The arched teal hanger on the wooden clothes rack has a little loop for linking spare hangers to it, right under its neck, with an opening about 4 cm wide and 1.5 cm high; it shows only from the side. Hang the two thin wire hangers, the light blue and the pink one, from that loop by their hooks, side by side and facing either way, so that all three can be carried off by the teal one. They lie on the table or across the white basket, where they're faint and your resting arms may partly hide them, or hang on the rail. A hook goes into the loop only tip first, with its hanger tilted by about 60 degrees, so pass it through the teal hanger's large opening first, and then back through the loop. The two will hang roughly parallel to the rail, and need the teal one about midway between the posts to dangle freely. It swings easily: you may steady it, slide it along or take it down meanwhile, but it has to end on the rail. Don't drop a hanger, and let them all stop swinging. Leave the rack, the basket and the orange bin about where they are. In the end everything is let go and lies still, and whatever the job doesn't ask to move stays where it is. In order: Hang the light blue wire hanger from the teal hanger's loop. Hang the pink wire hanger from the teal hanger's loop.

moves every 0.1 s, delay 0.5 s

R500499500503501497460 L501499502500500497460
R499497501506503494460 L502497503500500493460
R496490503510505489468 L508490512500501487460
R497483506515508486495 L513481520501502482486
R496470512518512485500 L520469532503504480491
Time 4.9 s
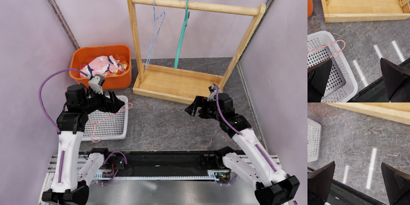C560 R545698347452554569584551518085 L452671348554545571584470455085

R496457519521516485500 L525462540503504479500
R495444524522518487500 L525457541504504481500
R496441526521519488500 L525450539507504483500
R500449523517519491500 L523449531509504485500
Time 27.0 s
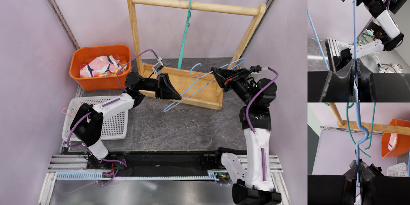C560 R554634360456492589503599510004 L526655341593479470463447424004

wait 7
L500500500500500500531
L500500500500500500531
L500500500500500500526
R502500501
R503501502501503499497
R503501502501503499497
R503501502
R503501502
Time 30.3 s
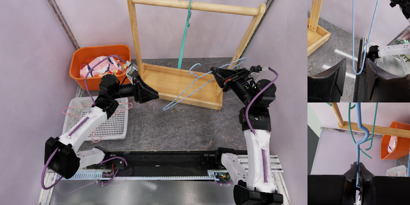C560 R554633360460491591507599513004 L498661350598499518516453413034

R517491509501514490497 L464516502500494518500
R515492508500513491497 L468513501500495516500
R516493510500513490497 L465515500499496518500
R517493511499514489497 L463518498498497519500
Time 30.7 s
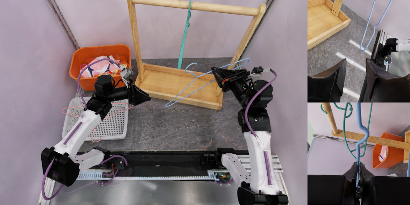C560 R556634362471493595518598513004 L487671354593517532536455418034

R515492509499512490497 L467515498498498517500
R517490510499513490497 L465519498497499518500
R519490511499514489497 L464523497495501520500
R516492509499512490497 L469519498495501517500
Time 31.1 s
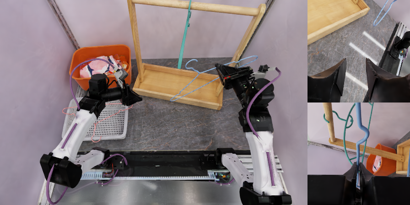C560 R561632365482493598528595512004 L477675355587531539549462421034

R517491510499513489497 L467519497494502519500
R519491512498514488497 L465521494493504520500
R516489508499511490497 L472515495494504516500
R517488510498512489497 L469518494492505517500
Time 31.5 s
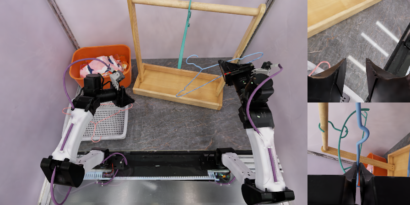C560 R565631369493496600538592507004 L466680356578547542558472424034

R518490512497513488497 L468520492491506518500
R519489515496515486497 L465521492489508521500
R519489517495517485497 L463523491488510522500
R518492516494518485497 L467523489486512521500
